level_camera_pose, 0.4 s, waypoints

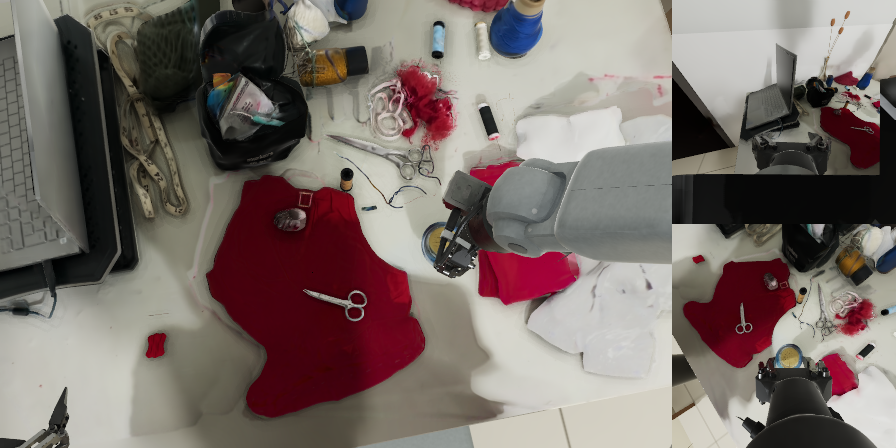R 156 1155 278, -19 98 9, 40 0 92, 62. L -365 1007 66, 6 59 80, 100 1 -8, 89. Camera 1215, 0 97 26, 100 0 0
R539789319481598509540500592062 L409752267506559580600501492089

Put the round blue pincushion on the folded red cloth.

R546784319482598511551500586052
